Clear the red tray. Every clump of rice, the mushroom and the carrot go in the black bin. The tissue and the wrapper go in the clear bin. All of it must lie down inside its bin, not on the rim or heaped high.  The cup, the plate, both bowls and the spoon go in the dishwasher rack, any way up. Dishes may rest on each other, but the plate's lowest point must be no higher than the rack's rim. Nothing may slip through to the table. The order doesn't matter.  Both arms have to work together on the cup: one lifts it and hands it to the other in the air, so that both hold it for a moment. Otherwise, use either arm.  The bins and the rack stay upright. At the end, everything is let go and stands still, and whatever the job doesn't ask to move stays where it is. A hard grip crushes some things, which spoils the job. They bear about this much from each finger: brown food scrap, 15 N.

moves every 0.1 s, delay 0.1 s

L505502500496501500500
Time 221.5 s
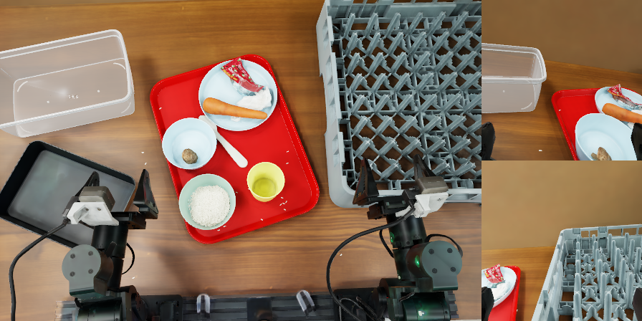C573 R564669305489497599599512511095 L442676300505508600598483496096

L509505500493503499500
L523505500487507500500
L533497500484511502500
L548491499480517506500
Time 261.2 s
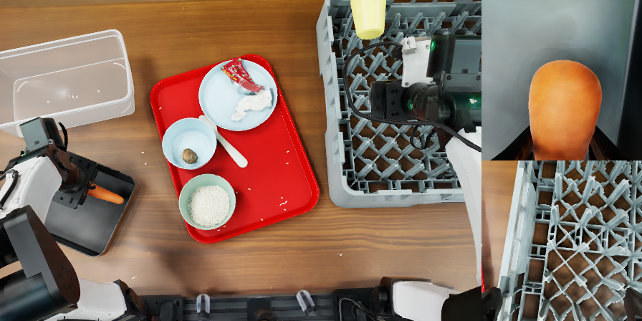C573 R569669336494584555600500510083 L410715305488598513537492593046

R498495501 L501498499
R499496501 L501498499
R499496501 L501498499
R499496501 L502496499
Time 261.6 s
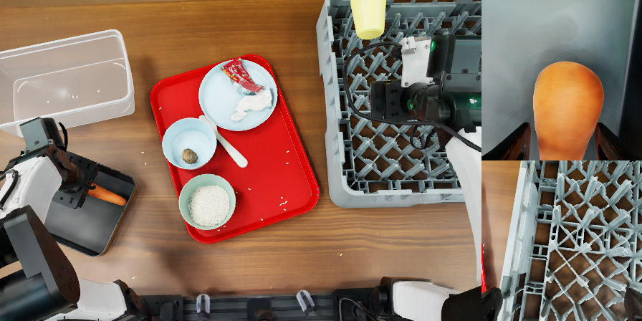C573 R569669336493583555599501511083 L410715305488598513537492593046

R499496501 L502495499
R499496501 L501487499
R499496501 L501479498502500501500
R500496501 L503466502
R500496501 L505456508502501503500
R500496501 L514452521503503506500
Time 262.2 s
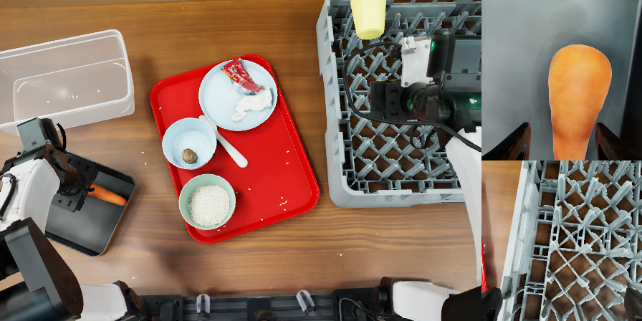C573 R568669336493583555599501511083 L412709303490599510537494593046

R500496501 L523453531503504509500
R500496501 L538467539502505511500
R500496501 L548480545502506513500
R500496501 L558492546501507514500
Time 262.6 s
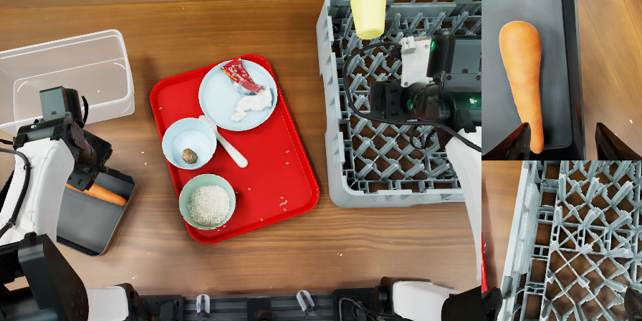C573 R568669336493583555599501511083 L426697315483598514550496586046

R500496501 L562498543501507514500
R500496501 L563496544503507514500
R500496501 L564494546505507514500
R500497501 L565495546506508514500
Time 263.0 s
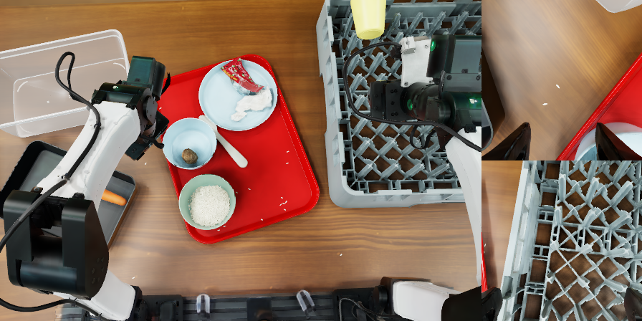C573 R568669336493583555599501511083 L450698330475595517564503577046

R500497501 L566496546507509514500
R500497500 L565497546508509513500
R500497500 L565497547509509513500
R500497500 L563500545510509512500
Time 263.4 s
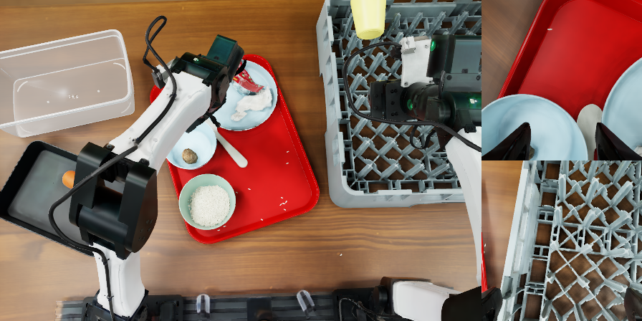C573 R568669336493583555599501511083 L475698345467591526574508566046

R500497501 L562502544510510511500
R500497501 L555505538510509509500
R500497500 L550507534510508508500
R500497500 L538508524508507507500
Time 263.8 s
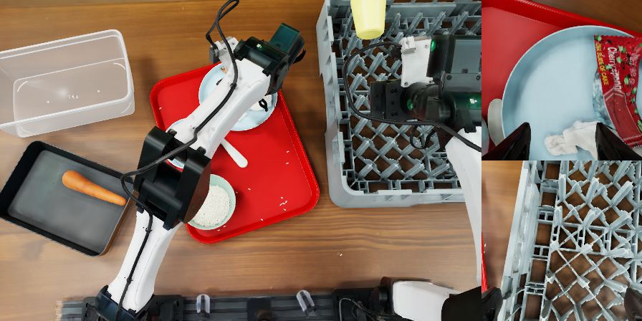C573 R568669336493583555599501511083 L494699357465586537581507559046

R500497501 L531508518507506505500
R500497501 L516505510505503504500
R500497500 L505502506503501504500
R501497500 L499501503502500504500
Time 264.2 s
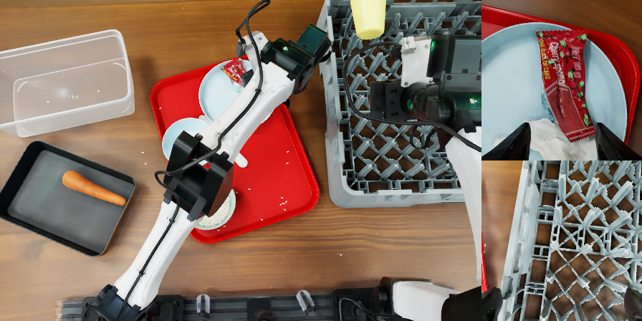C573 R568669336493583555599501511083 L505701362466583544584505554046

R500497501 L498501503502500504500
R500497500 L498503502501500503500
R500497500 L498504501500500504500
R500497501 L498504501500500503500
